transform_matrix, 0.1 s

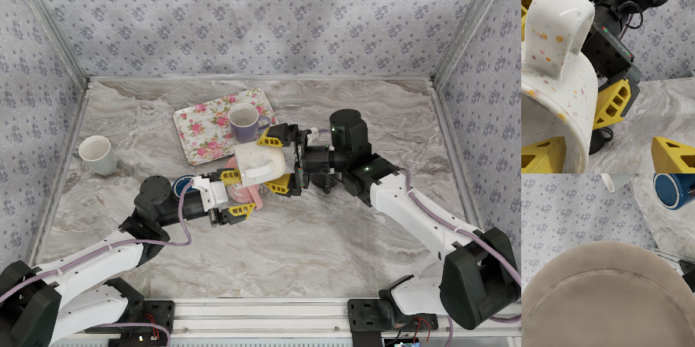R 263 -12 266, 11 97 -23, -50 -15 -86, 88. L 206 27 238, 26 -96 -1, -94 -26 -23, 52. Camera -162 -1 958, 50 0 -87, 0 -100 0
right matrix: 0.862 -0.496 0.110 0.263 -0.210 -0.150 0.966 -0.012 -0.462 -0.855 -0.234 0.266; gripper: 0.088
left matrix: -0.217 -0.940 0.264 0.206 -0.070 -0.255 -0.964 0.027 0.974 -0.228 -0.010 0.238; gripper: 0.052

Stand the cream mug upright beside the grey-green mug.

right matrix: 0.862 -0.496 0.109 0.263 -0.209 -0.151 0.966 -0.012 -0.462 -0.855 -0.233 0.266; gripper: 0.047
left matrix: -0.241 -0.929 0.281 0.213 -0.049 -0.277 -0.960 0.025 0.969 -0.245 0.021 0.253
